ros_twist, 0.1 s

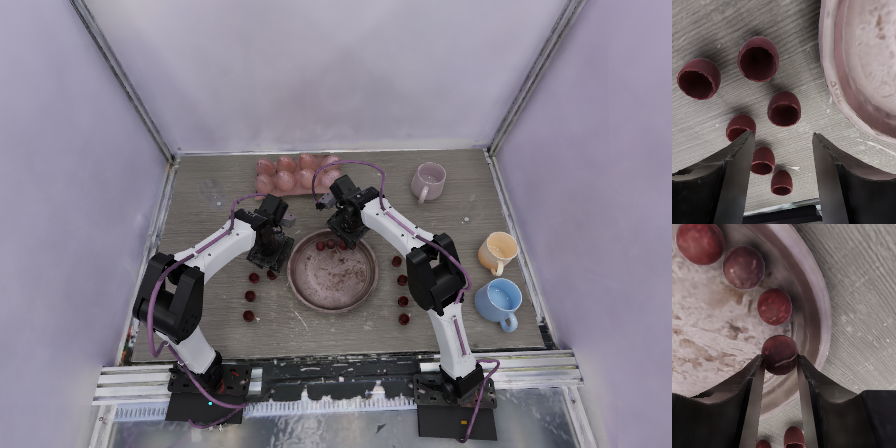R 388 -39 59, 18 20 -96, 78 -63 1, 28. L 292 188 68, 17 -6 -98, -33 -94 0, 49. Camera -105 -13 1002, 50 2 -86, 5 -100 0

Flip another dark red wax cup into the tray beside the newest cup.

right_twist: {linear: {x: -0.004, y: 0.005, z: 0.002}, angular: {x: 0.00, y: 0.00, z: 0.00}}
right_gripper: {position: 0.023}
left_twist: {linear: {x: 0.000, y: 0.001, z: -0.004}, angular: {x: 0.00, y: 0.00, z: 0.00}}
left_gripper: {position: 0.049}
